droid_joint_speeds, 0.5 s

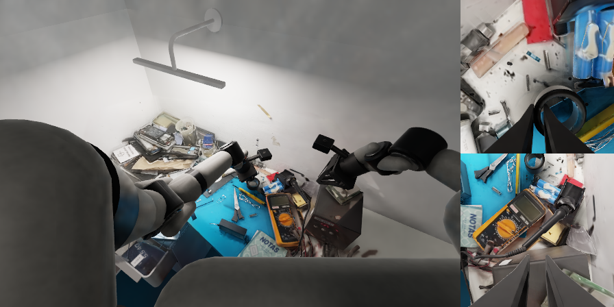R joints 6 73 3 -144 32 58 -37, 433 -204 202, 26 39 -88, 82 -57 -1, 16. L joints -24 4 -39 -66 -22 37 -48, 563 -18 38, 14 -39 -91, -95 -32 -1, 10. Torso joints 720. Base. Camera 65 61 680, 70 0 -71, 1 -100 0

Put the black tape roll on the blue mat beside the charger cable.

[0.00, 0.00, 0.00, 0.00, 0.00, 0.00, 0.00, 0.81, 0.02, 0.60, -0.14, -0.87, 0.30, 0.32, -0.02, 1.00, 0.000, 0.000, 0.000, -0.002]
